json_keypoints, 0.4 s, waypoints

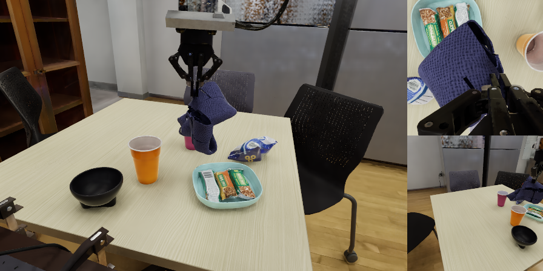R 571 -130 265, -3 1 -100, -33 94 2, 9. Camera -3 -340 435, 86 27 -43, 32 -95 4
{"arm": {"points": [574.1, -130.6, 385.1, 575.5, -143.5, 264.9, 565.9, -116.3, 265.3]}}

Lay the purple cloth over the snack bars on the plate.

{"arm": {"points": [536.5, -192.9, 274.9, 540.9, -202.1, 154.9, 532.1, -183.9, 154.9]}}
